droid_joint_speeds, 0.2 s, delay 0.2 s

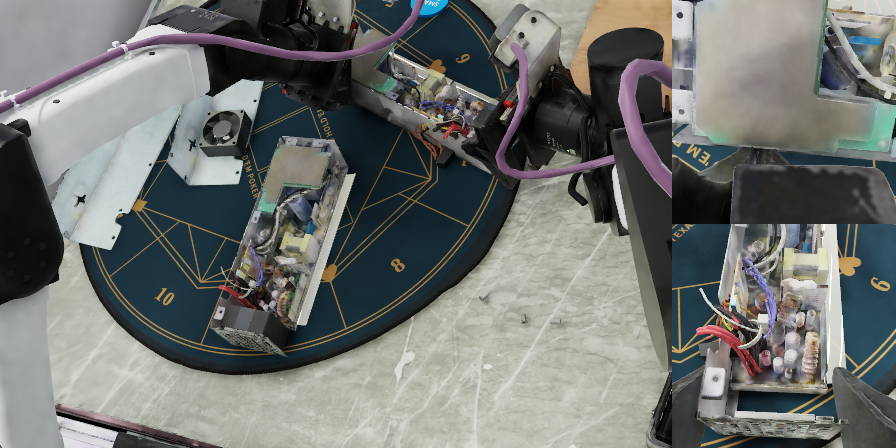R joints 13 123 61 44 -48 -15, 463 -73 52, 45 87 -21, 89 -46 1, 66. L joints -21 130 104 -28 1 3, 513 103 39, 53 -24 -81, -41 -91 -1, 0. Camera 5 -206 701, 42 36 -83, 19 -93 -31

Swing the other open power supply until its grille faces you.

[0.25, -0.21, -0.41, 0.28, 0.65, 0.19, 0.37, 0.02, 0.06, 0.11, -0.09, 0.17, 0.22, 1.00]
